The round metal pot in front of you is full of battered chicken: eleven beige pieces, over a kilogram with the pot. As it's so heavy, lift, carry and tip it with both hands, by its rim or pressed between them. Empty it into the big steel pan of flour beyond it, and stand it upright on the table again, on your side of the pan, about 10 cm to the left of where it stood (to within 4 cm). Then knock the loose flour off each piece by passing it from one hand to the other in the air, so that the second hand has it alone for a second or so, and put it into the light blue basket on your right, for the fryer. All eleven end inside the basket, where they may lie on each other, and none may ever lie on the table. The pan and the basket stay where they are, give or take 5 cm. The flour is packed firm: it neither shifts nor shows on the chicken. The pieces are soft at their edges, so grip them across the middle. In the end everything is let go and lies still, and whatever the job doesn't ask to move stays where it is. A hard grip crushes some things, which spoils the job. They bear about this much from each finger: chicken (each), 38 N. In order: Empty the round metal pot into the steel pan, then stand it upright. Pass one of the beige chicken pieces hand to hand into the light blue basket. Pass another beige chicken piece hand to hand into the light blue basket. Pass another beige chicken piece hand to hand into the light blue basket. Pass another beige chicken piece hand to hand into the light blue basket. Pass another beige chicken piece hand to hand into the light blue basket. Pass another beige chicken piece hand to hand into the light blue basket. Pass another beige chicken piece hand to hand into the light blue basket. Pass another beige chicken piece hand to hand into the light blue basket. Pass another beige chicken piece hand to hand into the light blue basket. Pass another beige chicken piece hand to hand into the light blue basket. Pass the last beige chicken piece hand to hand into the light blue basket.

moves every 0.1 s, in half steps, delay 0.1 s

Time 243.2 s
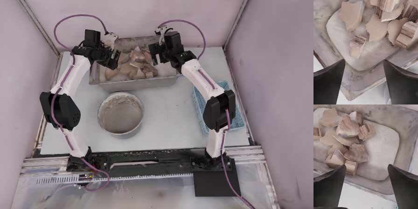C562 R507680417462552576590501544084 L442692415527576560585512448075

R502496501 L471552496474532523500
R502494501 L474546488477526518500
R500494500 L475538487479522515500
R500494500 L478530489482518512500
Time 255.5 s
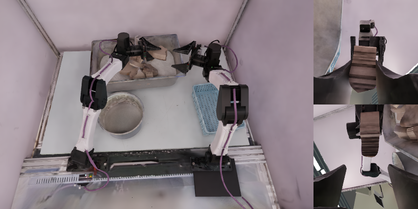C562 R523678411410510543498596473084 L508684426597510523503405530037

R428518535
R424510537
R425506539
R438502534
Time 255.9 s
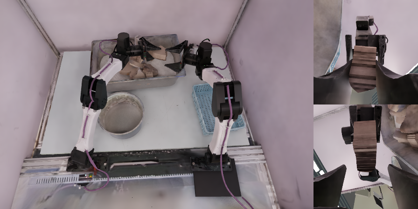C562 R514681415410511541499596472084 L508684426597510523503405530037

R451504531
R470504521
R482500514
R487500511502504501491
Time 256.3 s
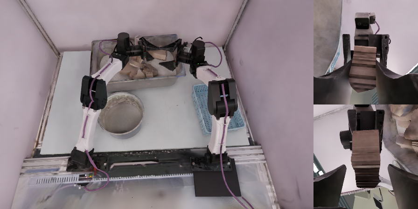C562 R508682418410511541499596472084 L508684426597510523503405530037

R489498509502502501491
R490498507502502501482
R488500506502502501482
R489504505499502502482
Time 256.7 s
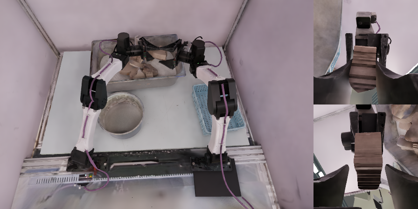C562 R508681419410511543499596473068 L508684426597510523503405530037

R490504503499500502482
R494500501502500501482
R500496500502500501482
R502492501504502501482
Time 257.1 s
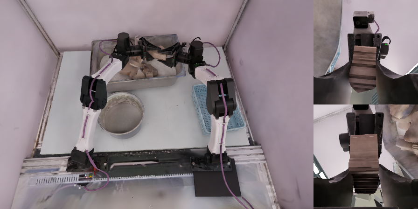C562 R506682419410511542498596472041 L508684426597510523503405530037

R503496500502500501482
R501496498502500501482
R501496498502500501482
R501496498502500501491
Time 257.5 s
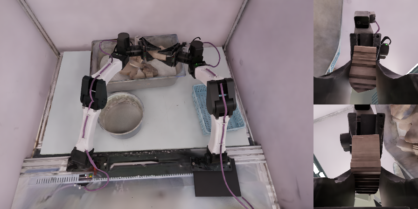C562 R506682419410511543498596472036 L508684426597510523503405530037

R501496498503500500491
R501496498503500500491 L499500502502500501522
R501496498 L500500500500500500522
L499500502500500500519
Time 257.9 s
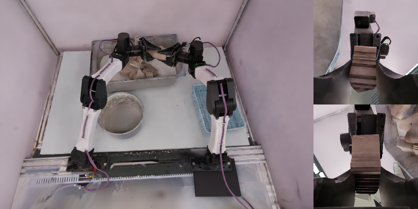C562 R506682419410511543498596472036 L508684426597510523503405530047

hold
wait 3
L490498497
R502502497 L481498496
R517500490 L458496490
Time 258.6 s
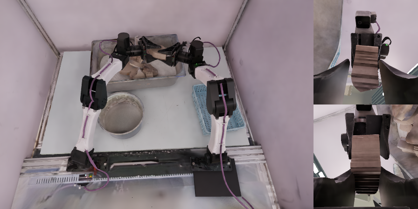C562 R506682419410510543498596473036 L508684426597510523503405530058

R531498485 L438494483
R549498476501498488490 L422488481506502502500
R563486471508496479490 L412480481514502505500
R569476469513492465490 L422472478527504514527
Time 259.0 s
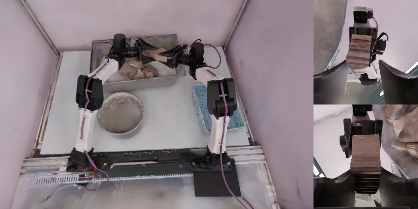C562 R509685418411514543500595470036 L501684424597512523504406533058

R569478463516488454490 L433472469534506525527
R562484461516486447490 L446478466537510534519
R560494454515484444490 L451486465538510540500
R563504447511484444490 L451492472541510542500
